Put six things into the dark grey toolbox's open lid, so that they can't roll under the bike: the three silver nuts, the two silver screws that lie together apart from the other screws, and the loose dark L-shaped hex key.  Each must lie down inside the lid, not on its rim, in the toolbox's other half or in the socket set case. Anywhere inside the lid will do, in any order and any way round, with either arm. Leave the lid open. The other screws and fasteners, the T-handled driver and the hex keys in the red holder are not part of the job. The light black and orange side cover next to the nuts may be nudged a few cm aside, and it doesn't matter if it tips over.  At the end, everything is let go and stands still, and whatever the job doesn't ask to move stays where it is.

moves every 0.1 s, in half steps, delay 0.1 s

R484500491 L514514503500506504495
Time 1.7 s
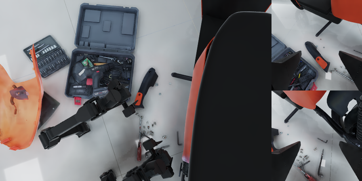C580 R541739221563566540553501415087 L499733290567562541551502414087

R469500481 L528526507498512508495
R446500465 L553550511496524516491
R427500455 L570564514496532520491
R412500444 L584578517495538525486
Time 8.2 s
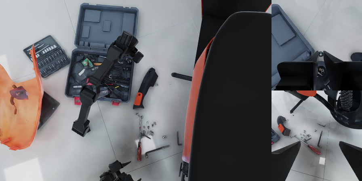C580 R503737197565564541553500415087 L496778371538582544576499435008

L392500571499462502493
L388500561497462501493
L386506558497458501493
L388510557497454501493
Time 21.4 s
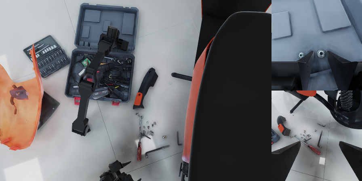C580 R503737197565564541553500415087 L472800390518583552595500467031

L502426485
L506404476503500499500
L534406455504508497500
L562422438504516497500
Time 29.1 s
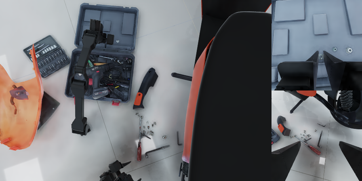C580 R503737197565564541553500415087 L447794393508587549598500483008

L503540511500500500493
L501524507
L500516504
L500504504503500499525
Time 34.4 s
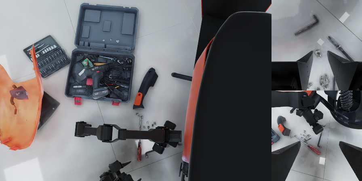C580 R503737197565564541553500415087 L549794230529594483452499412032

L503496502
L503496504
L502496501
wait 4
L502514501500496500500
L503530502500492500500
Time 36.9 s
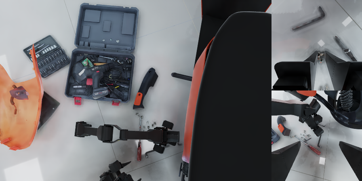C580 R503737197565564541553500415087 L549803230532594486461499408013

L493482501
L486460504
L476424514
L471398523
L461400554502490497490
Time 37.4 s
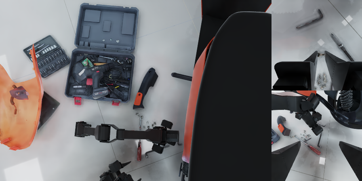C580 R503737197565564541553500415087 L545790233531594486462499408013

L456410579502482497490
L455442606501470494490
L457466618501464494490
L461488625501462494490
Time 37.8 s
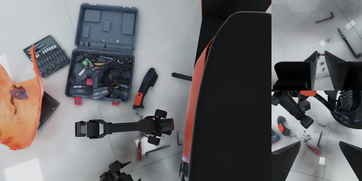C580 R503737197565564541553500415087 L537778252536593492479500402013

L464494626501464494490
L463496628502466492490
L463496628504466493490
L464496626503466495490
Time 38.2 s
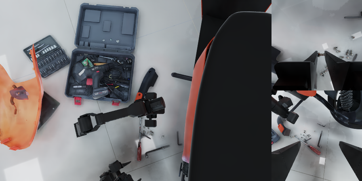C580 R503737197565564541553500415087 L529777277541591503503502400013

L463496628501466494490
L463496628501466494490
L464496626501466494490
L464496626501466494490
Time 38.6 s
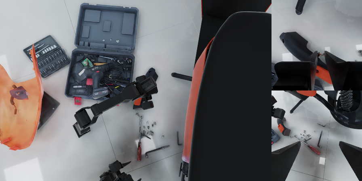C580 R503737197565564541553500415087 L521777303541590514527503404013

L463496628502464492490
L461496627504464493490
L461496627504466493490
L457494627501464494490
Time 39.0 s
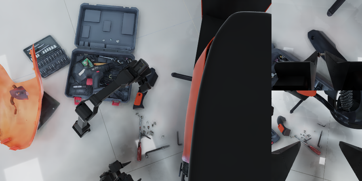C580 R503737197565564541553500415087 L513777328540588526550502414013

L453494625502464492490
L442494621504460493490
L436498615501460494490
L424496611503460495490
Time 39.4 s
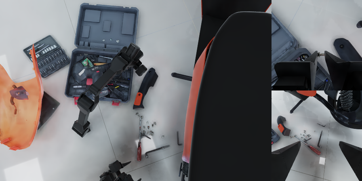C580 R503737197565564541553500415087 L502777352535586537572501430013

L418494606503462495490
L407496593502466497490
L400496586501468498490
L389496573500470500490
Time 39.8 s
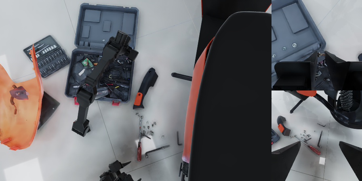C580 R503737197565564541553500415087 L484777371527585545587499450013

L384496564500470500490
L380498552500470500490
L375496547502468501490
L375502545502468501490
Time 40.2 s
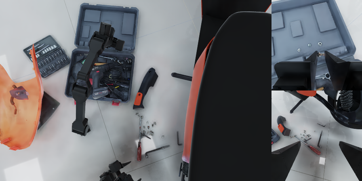C580 R503737197565564541553500415087 L460778383516585550595500469013

L375504545502466501490
L397530541500474500490
L416548540498482499490
L458572530496492500490
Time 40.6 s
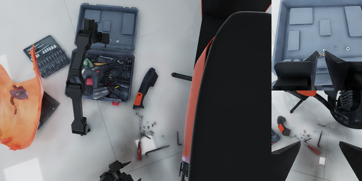C580 R503737197565564541553500415087 L438783391506586552599500488013

L486580522
L501566514497500501490
L502550508
L500532504
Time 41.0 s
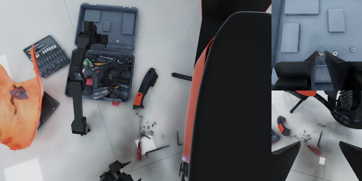C580 R503737197565564541553500415087 L437798393505587549599500489013

L501524503
L501512503500500500520
L501502503500500500520
L501496503502500501519
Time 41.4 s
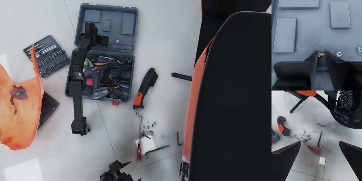C580 R503737197565564541553500415087 L437801393505587549599500489034

L500496500
hold
hold
hold
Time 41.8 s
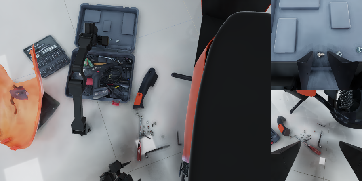C580 R503737197565564541553500415087 L437801393505587549599500489033

hold
hold
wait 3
L500482496
L499460493
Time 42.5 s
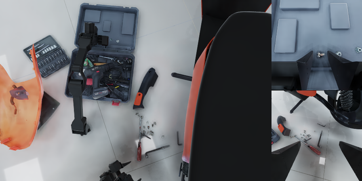C580 R503737197565564541553500415087 L437800393505587549599500489033

L503424483505500498500
L507402474505500498500
L527412444503506499500
L546426418500512500500
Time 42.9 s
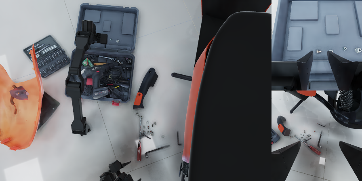C580 R503737197565564541553500415087 L438783388506586552599500488033

L560462401499516502500
L569486396498518503500
L572500391496518503500
L571502393496516503500
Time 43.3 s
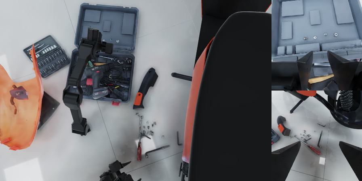C580 R503737197565564541553500415087 L452777367511586549597501476033

L572500391496516503500
L569502392496516503500
L569500392496516503500
L571500393496516503500
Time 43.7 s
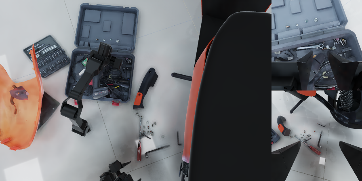C580 R503737197565564541553500415087 L466776346515588546594502465033

L571500393496516503500
L569502392496516503500
L569502392497516501500
L569500392497516501500
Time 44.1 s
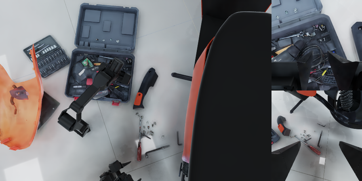C580 R503737197565564541553500415087 L480776324518589542589503455033

L571500393496516503500
L571502393496518503500
L569502392496518503500
L569500392496516503500
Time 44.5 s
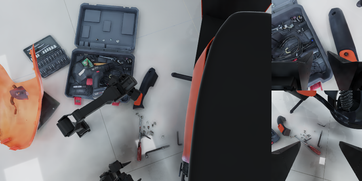C580 R503737197565564541553500415087 L494776303522590538583503444033

L569500392496516503500
L571500393496516503500
L571500393496516503500
L569500392497516501500
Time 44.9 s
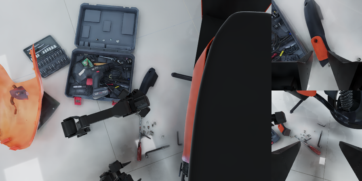C580 R503737197565564541553500415087 L508776281524591533576504435033

L569502392496516503500
L570502395496516503500
L571500393496516503500
L569500392496516503500
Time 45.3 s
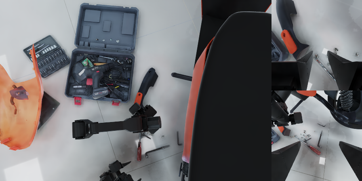C580 R503737197565564541553500415087 L523777259527592528568503427033

L571506393496518503500
L573510394496518503500
L569528405497516501500
L562544418497514501500
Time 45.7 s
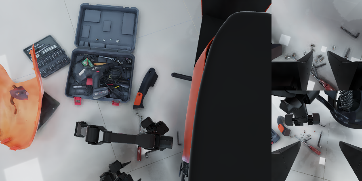C580 R503737197565564541553500415087 L536779239528593523558503419033

L546556446497506501500
L535558467
L521548487
L512536495
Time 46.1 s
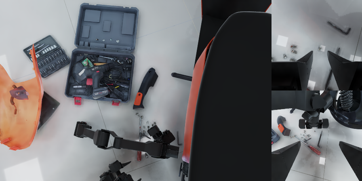C580 R503737197565564541553500415087 L544791231528594521556502418033

L503516499
L500506500
hold
hold
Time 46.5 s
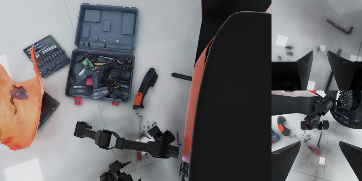C580 R503737197565564541553500415087 L544793231528594521556502417033

hold
L502516501
L504530505
L503538504
L503540504
L500530500
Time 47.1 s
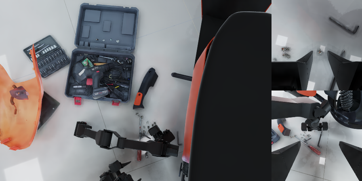C580 R503737197565564541553500415087 L545799232528593522557502418033

L500522500
L500516500
L500512500
L498508499500500500468
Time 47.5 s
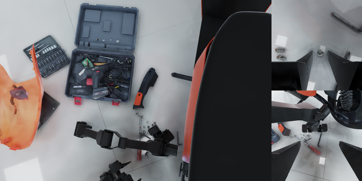C580 R503737197565564541553500415087 L545803232529593521557501418025

L500504500500500500468
L500502500502500501483
L499502502501500503494
L500504500499500502494
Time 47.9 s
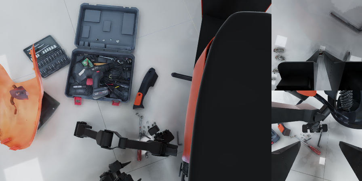C580 R503737197565564541553500415087 L545803231529593522557502418007

L497502501500502500494
L497504501
hold
hold
